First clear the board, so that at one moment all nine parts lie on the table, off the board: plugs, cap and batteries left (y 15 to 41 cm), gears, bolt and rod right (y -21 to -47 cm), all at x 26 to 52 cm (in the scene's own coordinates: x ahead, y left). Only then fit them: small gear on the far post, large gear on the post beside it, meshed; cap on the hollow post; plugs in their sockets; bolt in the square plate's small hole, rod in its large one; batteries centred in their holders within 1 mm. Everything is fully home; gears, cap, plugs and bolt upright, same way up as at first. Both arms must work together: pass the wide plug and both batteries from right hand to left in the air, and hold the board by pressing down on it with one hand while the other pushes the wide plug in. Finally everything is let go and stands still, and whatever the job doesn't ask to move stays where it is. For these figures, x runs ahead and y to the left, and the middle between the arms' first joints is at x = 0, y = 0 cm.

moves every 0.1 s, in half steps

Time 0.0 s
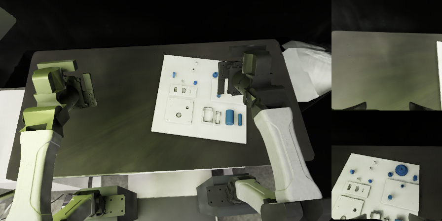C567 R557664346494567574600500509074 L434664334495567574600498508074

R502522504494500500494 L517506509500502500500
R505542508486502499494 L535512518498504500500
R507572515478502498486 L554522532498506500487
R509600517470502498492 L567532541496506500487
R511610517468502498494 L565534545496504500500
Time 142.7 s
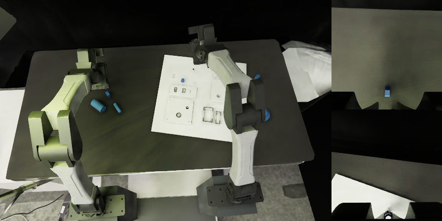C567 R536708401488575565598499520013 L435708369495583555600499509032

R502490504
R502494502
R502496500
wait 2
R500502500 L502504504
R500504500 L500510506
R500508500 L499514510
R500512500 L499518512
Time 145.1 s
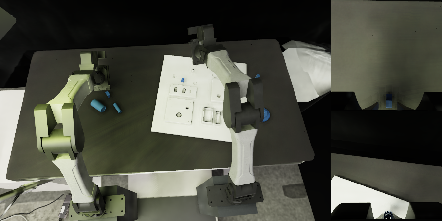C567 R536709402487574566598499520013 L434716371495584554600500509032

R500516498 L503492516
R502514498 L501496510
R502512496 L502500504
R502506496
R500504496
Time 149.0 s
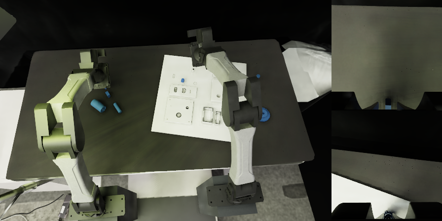C567 R536714402488576564598499520013 L435715373496583555600499508032

R500504496
R500504496
R500504496
R500502496
R500502496
R500502496
R500502496
R500502496498500500518 L500500500500500500469
R500502496498500500518 L500500500500500500469
R500502496498500500517 L500500500500500500482
R501496508 L500500500500500500493
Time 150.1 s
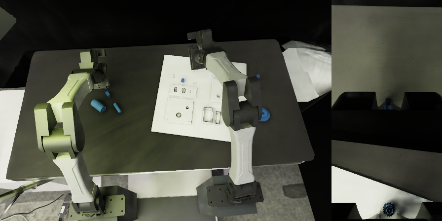C567 R536716399488580559598500521031 L434715373496583555600499508007

R498484522512502501500 L500500500500500500493
R498484522512502501500 L500500500500500500493
R498462524512502501500 L500480500
R498442526514502501500 L500458498
R505404518514502503500 L508420497
R511370509512502501500 L517388493
R531380482510508501506 L541392485498504500493
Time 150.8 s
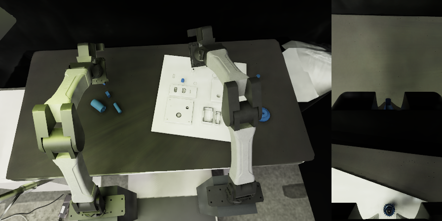C567 R536712399488580559598500521031 L435707376496583556600499508007

R549390459512516501506 L564404476498506502493
R562410446512520501505 L582430468496506502493
R570436443512522501505 L595458465492506501493
R570452449512522499505 L593474466492504503493
R566460451514522499500 L584476470494502504494
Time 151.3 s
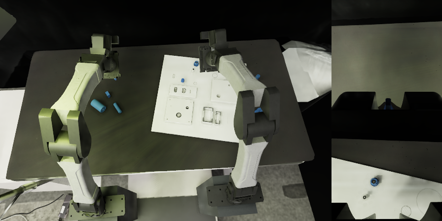C567 R547705385494581558599500510041 L451697374499583555600501501007

R563454456516522499506 L584476476496502504493
R563446460520522499506 L584478480496502504493
R563442464522522500500 L583484482
R565444464522522500505 L584496480494500504493
R567450461520522499505 L584510478490500505493
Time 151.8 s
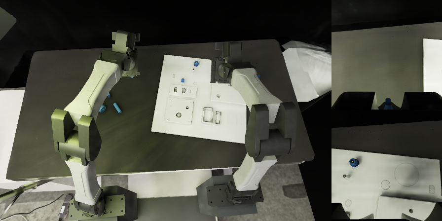C567 R559704372502581558600500498051 L470692373501582557600502496007

R565456460518522497500 L582518474487502507493
R565460456518522497500 L582518476489502507494
R565462456518520497500 L580514474492502505493
R565464454518520497500 L580512476492500505493
R565464456516520497500 L580512478492500505493
